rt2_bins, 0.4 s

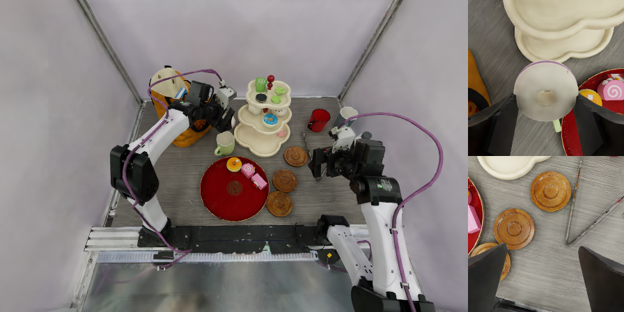R 217 -283 220, 77 20 -61, 25 -97 0, 82. L 421 64 205, 46 -62 -64, -79 -61 3, 61. Camera -116 16 854, 50 2 -87, -1 -100 -2

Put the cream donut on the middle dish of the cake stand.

0 128 128 128 128 128 128 10 149 111 133 114 123 77 106
